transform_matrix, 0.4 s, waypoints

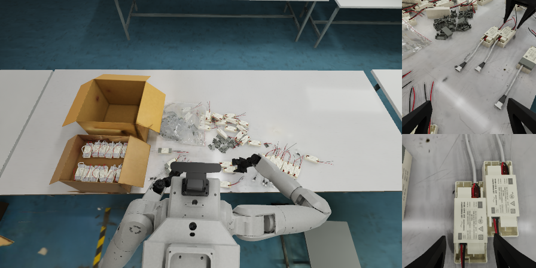R 417 -270 55, -1 58 -81, 100 2 0, 48. L 326 81 166, 56 -68 -48, -77 -64 0, 78. Camera -90 -16 1428, 50 0 -87, 3 -100 2
right matrix: -0.017 1.000 -0.007 0.417 0.814 0.018 0.581 -0.270 0.581 0.004 -0.814 0.055; gripper: 0.048
left matrix: 0.303 -0.772 0.559 0.326 -0.368 -0.635 -0.679 0.081 0.879 0.000 -0.477 0.166; gripper: 0.078

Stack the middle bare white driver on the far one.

right matrix: -0.016 1.000 -0.008 0.415 0.816 0.017 0.578 -0.269 0.578 0.003 -0.816 0.034
left matrix: 0.303 -0.772 0.559 0.326 -0.369 -0.636 -0.678 0.081 0.879 -0.001 -0.477 0.166; gripper: 0.079
